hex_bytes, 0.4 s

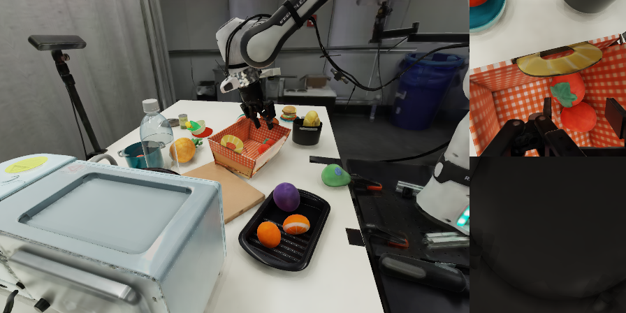R 97 323 776, 36 93 4, 64 -21 -74, 58. Camera 434, -1 50 87, 100 3 0

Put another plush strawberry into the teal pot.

7FC7FE7FB800800800569
